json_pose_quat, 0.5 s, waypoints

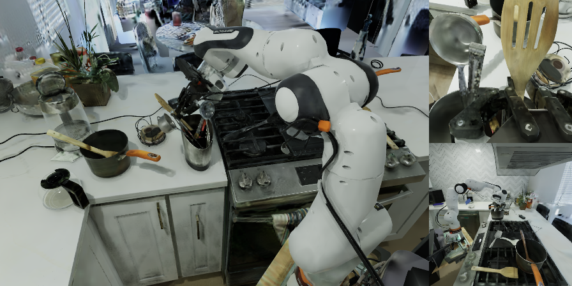R 644 -104 186, 30 61 -74, 88 -48 -4, 26. Camera 0 452 769, 49 -58 -65, -77 -64 0
{"arm": {"position": [0.644, -0.104, 0.186], "rotation": [0.200, -0.804, -0.470, -0.303], "gripper": 0.026}}

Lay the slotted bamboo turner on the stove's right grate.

{"arm": {"position": [0.654, -0.071, 0.331], "rotation": [0.209, -0.808, -0.465, -0.296], "gripper": 0.000}}
